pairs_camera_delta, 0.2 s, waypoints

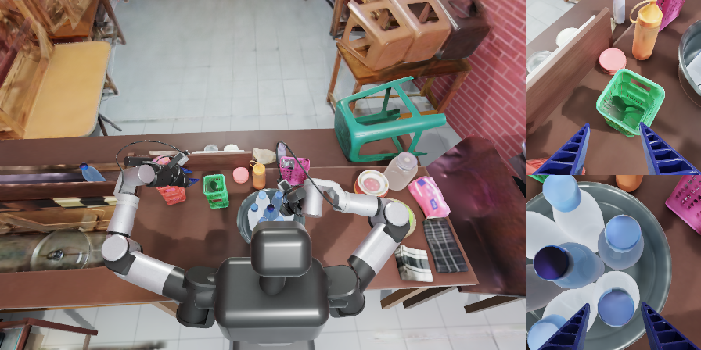R 106 137 1218, -25 18 95, 80 -51 31, 51. L -300 3 1258, 56 -4 83, 65 65 -41, 51. Camera 1339, -2 -52 -85

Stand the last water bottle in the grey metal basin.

R: position x=+11 y=-14 z=-27 rotation rx=+1.5 ry=-0.4 rz=+0.5 grip=+1 | L: position x=+0 y=+0 z=+0 rotation rx=+0.0 ry=+0.0 rz=-0.2 grip=+1
